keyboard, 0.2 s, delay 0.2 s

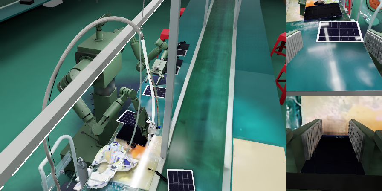R 44 1252 1339, 33 94 -11, -34 0 -94, 38. L 60 1089 1750, -41 49 -77, -89 0 46, 84. Camera 1277, 0 56 83, 100 0 0

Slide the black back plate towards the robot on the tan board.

R> a23 w10 z3
